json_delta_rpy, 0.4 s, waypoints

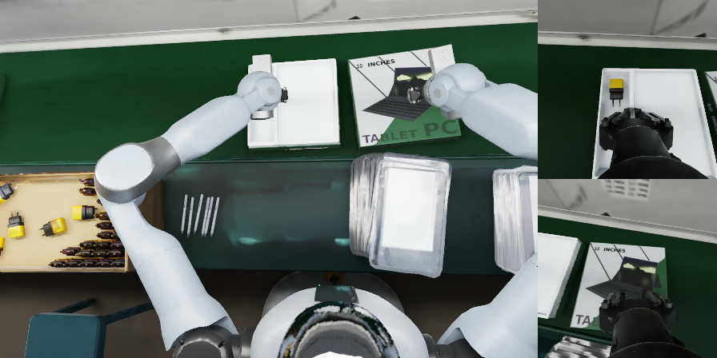R 618 -223 103, 37 7 -93, 20 -98 1, 33. L 645 164 54, 37 1 -93, 3 -100 0, 12. Camera 135 5 1192, 23 15 -96, 3 -99 -14

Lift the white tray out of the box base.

{"right": {"position": {"x": -0.1, "y": -0.1, "z": -0.1}, "grip": 0.33}, "left": {"position": {"x": 1.4, "y": 0.0, "z": 28.5}, "rotation": {"roll": 0.1, "pitch": -0.4, "yaw": 0.0}, "grip": 0.00}}
